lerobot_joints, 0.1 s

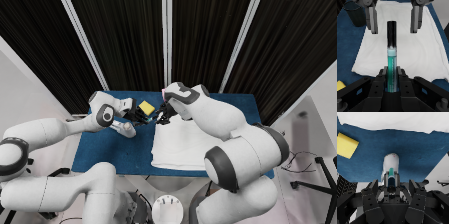R joints 26 1 -1 -137 66 135 17, 435 72 219, -4 70 -72, -100 -5 1, 55. L joints -83 -55 94 -150 17 146 37, 435 142 171, 3 -71 -70, -100 -4 0, 15. Camera -94 -24 1147, 52 4 -85, 6 -100 -1
{"right_j1.pos": 25.8, "right_j2.pos": 0.9, "right_j3.pos": -0.9, "right_j4.pos": -137.2, "right_j5.pos": 66.1, "right_j6.pos": 134.5, "right_j7.pos": 17.2, "right_grip.pos": 65, "left_j1.pos": -83.2, "left_j2.pos": -54.7, "left_j3.pos": 94.3, "left_j4.pos": -149.7, "left_j5.pos": 17.5, "left_j6.pos": 146.1, "left_j7.pos": 37.1, "left_grip.pos": 18}

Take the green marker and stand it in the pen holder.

{"right_j1.pos": 26.1, "right_j2.pos": 1.6, "right_j3.pos": -0.6, "right_j4.pos": -136.9, "right_j5.pos": 67.4, "right_j6.pos": 135.5, "right_j7.pos": 16.1, "right_grip.pos": 65, "left_j1.pos": -83.2, "left_j2.pos": -54.7, "left_j3.pos": 94.3, "left_j4.pos": -149.7, "left_j5.pos": 17.5, "left_j6.pos": 146.1, "left_j7.pos": 37.0, "left_grip.pos": 0}
